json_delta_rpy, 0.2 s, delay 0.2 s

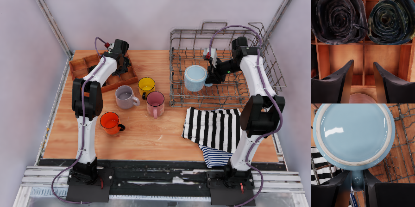R 412 -213 185, 20 72 -67, 97 -25 1, 16. L 545 233 68, 55 24 -80, 37 -93 -2, 36. Camera -166 -1 948, 50 3 -86, 2 -100 -2

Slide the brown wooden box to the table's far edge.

{"right": {"position": {"x": 0.4, "y": -0.2, "z": -24.0}, "rotation": {"roll": 0.1, "pitch": 0.0, "yaw": 1.4}, "grip": 0.00}, "left": {"position": {"x": -0.3, "y": 0.5, "z": -5.4}}}
